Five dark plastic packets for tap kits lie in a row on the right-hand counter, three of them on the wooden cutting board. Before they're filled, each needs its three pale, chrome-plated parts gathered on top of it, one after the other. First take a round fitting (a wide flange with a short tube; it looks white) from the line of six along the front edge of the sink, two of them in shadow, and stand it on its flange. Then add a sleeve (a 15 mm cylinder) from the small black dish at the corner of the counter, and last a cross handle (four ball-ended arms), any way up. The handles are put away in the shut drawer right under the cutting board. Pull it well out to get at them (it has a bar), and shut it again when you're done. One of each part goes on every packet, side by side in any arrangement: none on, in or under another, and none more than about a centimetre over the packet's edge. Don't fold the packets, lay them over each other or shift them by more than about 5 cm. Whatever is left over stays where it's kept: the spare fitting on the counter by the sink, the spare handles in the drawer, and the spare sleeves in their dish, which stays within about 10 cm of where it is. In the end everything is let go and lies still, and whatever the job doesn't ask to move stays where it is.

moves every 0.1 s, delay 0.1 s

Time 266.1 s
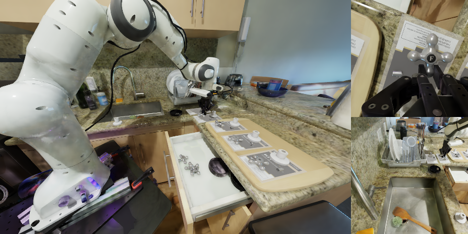C527 R550586419494600498446498584015e463474357

R501504501498503499490
R501504501498503499490
R501503501498503499490
R500501501499503499490
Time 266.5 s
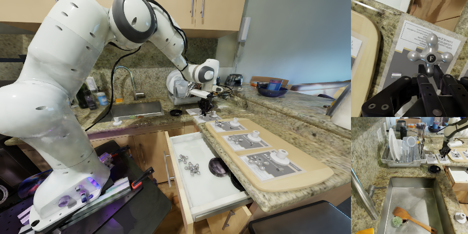C527 R550588419494600498446499584015e464475357

R500500501499503499490
R500499501499503499490
R500498500498503499490
R500498500498503499490
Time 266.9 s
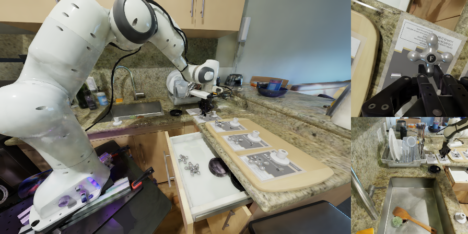C527 R551588420494600498446498584015e464476357

R500498500498503499490
hold
hold
R500499498
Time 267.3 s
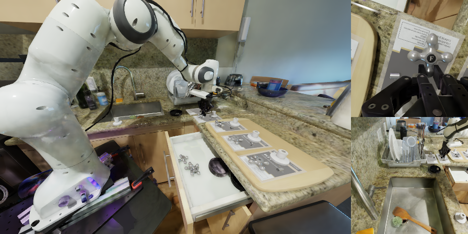C527 R550588420494600498448498586015e464476357

R501500496
R501500496
R501500496
R500500497
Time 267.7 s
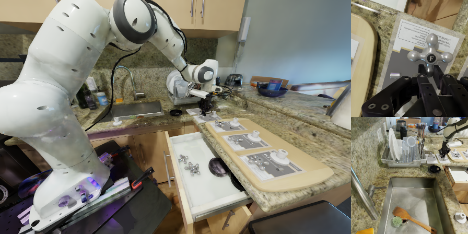C527 R551588420495600497449500586015e463476358

hold
hold
hold
hold
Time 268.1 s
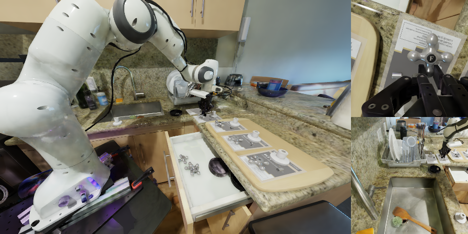C527 R551588420495600497449500586015e463476358

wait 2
R500501500
R500502500
R500502500500500500515
R500502500500500500515
R500502501500500500515
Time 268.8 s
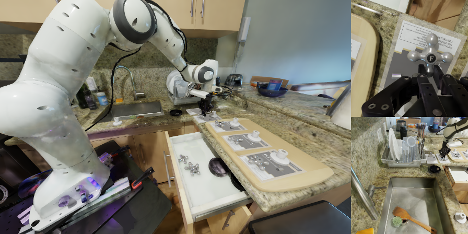C527 R550588420495600497449500586019e463476358

R500502501500500500507
hold
hold
hold
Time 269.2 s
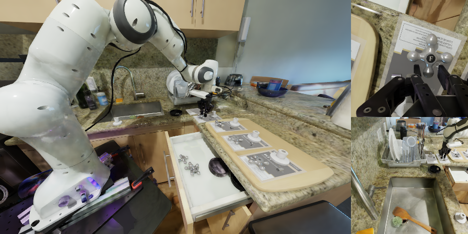C527 R550588420495600496449500586030e463476358

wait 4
R501490500
R500481500
R498464496500500500510
R495450491500500500510
R486455477500500500507
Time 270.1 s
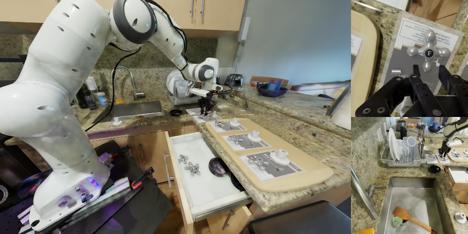C527 R551586421495600497449500586033e463476358

R479466464500501500500
R471480454
R465491448500501501500
R464496447501501500500
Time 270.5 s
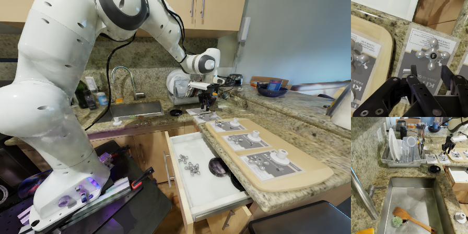C527 R549575413496600496450502587040e459468353

R464497448
R464497447503500498500
R464496447503499498500
R464495448503499498500
